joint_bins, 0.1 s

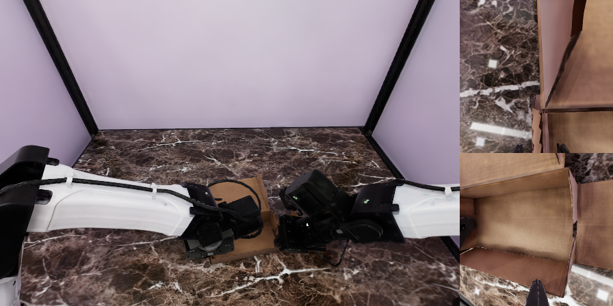R joints 59 85 46 -19 -3 50, 197 -105 65, 26 46 -85, 14 -89 -44, 0. L joints -68 118 83 -49 -25 -76, 217 59 29, 42 8 -91, 17 -99 -1, 25. Camera -87 1 580, 76 0 -65, 0 -100 -1

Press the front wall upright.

128 129 128 128 128 128 0 128 128 128 128 128 128 71
